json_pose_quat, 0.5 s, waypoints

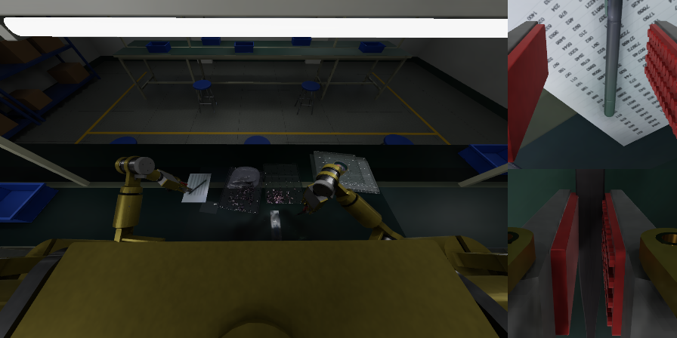R 315 -287 68, -8 -2 -100, -92 -38 8, 9. L 449 390 87, 22 -21 -95, 67 74 -1, 40. Base. Camera 63 1 839, 57 -1 -83, -1 -100 0
{"right": {"position": [0.315, -0.287, 0.068], "rotation": [0.031, 0.830, -0.557, -0.025], "gripper": 0.009}, "left": {"position": [0.449, 0.390, 0.087], "rotation": [0.145, 0.355, 0.922, -0.060], "gripper": 0.040}, "base": [0.000, 0.000, 0.000]}

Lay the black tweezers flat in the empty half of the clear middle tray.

{"right": {"position": [0.445, -0.254, 0.066], "rotation": [0.001, 0.826, -0.564, -0.001], "gripper": 0.004}, "left": {"position": [0.442, 0.389, 0.117], "rotation": [0.150, 0.357, 0.920, -0.057], "gripper": 0.050}}
